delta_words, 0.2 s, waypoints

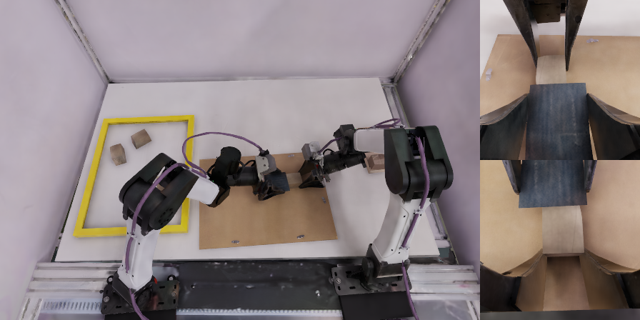R 174 835 419, -88 46 -12, -13 0 99, 38. L 102 805 401, 97 20 11, 11 2 -99, 65. Camera 856, -2 86 51, 100 3 0

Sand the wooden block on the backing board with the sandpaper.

R close 38 L left 10 up 17 tipnear 2 cw 2 tipleft 4 close 41
